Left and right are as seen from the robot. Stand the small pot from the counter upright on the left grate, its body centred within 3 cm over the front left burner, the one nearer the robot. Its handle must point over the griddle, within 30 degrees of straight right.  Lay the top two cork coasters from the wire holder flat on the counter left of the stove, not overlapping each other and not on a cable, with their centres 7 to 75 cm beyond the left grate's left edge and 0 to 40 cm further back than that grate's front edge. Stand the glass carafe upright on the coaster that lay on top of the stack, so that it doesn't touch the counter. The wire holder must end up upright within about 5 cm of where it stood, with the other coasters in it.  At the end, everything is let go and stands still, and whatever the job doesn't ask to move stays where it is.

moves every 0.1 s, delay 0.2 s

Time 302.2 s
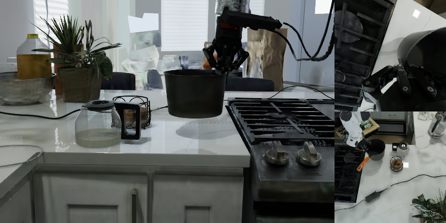C512 R537538523490599496406489468004e587456414

hold
R517499493501510500496
R535499487501520500496
R552498480501528500496
R562496474502532501496
R565494468502534502496
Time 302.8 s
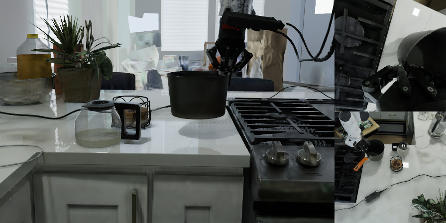C512 R544539522491600496402491482004e589454411

R563495465502535502496
R562496464503535502496
R560498464503535502496
R559499465503535502496
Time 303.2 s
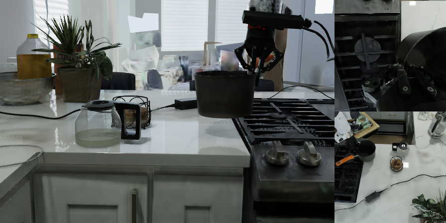C512 R563538516492600499402492517004e598448402

R559499466503535503496
R559500467504535503496
R559500468504534502496
R556504469504533502496
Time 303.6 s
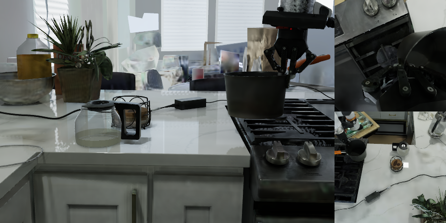C512 R582538509493600502414493551004e607444392

R553507470504532502496
R535514478504522502496
R519520485504513502496
R505520491504506502496
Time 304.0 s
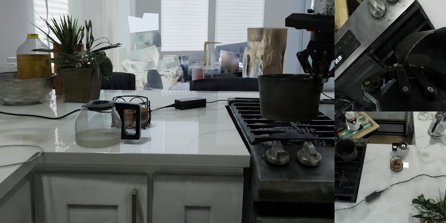C512 R599540502495600505434493575004e613443384

R498519496504503501496
R497511498504501501496
R498506499503500501496
R498505497
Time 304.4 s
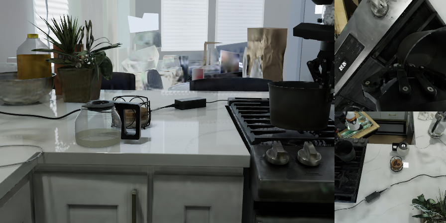C512 R601546500494600507438491578004e614443381

R498504497
R498504497
R498504497
R498504496
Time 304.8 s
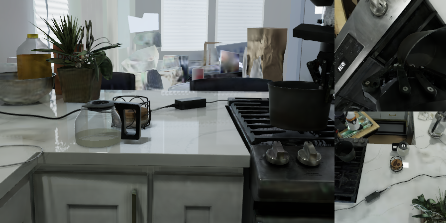C512 R600546500494600507438491578004e614443381

R499502496
R499501496
R499501497
R500501498
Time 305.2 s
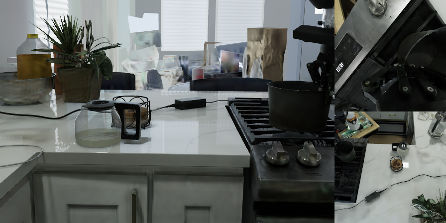C512 R600547500494599509438489578004e615443381

hold
hold
hold
hold
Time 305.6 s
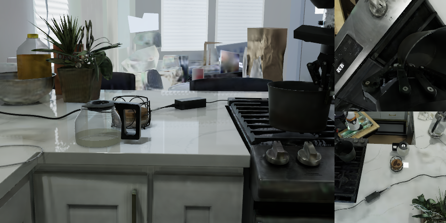C512 R600547499493599509438489578004e615443380

R500501500499500500523
R500500500499500500523
R501486499499500500522
R503471498499500500513
R504458496
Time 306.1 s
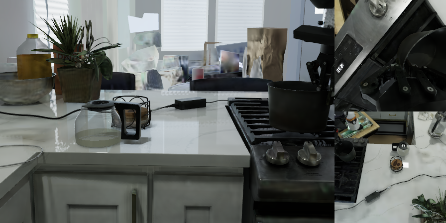C512 R600546499493599509438489578023e615443379

R505448495
R495446499499499500500
R485448503500497501500
R460465514501491503500
